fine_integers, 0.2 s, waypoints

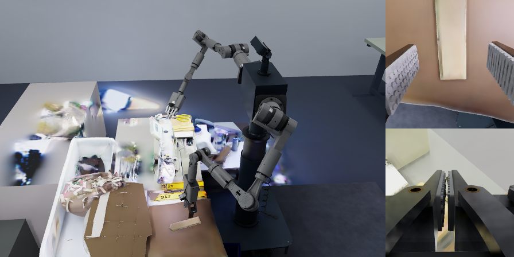R 454 -417 89, 49 56 -66, 75 -66 0, 2. L 391 427 100, 8 3 -100, 22 -98 -1, 60. Camera 495 1561 1365, -9 -82 -56, -99 11 0
45423,-41699,8943,-23593,-10689,-10556,246,39106,42695,9974,-31028,-3480,-1295,5970

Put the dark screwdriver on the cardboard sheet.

49177,-46155,6847,-24129,-10576,-10317,0,39119,42714,9977,-31040,-3500,-1270,6092
